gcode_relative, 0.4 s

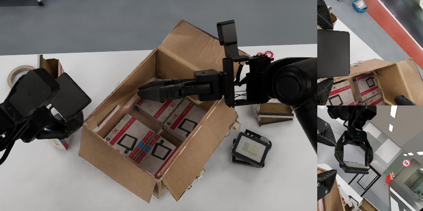R 491 -22 288, 5 100 -5, 66 -7 -75, 46. L 531 140 245, 66 -38 -65, -72 -58 -38, 90. Camera 156 -13 838, 48 -7 -88, -14 -99 0

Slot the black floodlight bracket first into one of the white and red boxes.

T1 G91 G1 X4.4 Y7.6 Z-1.2 A0.9 B6.8 C3.0 S46.5
T2 G91 G1 X-12.1 Y-38.8 Z23.2 A2.0 B-3.5 C-6.0 S72.9
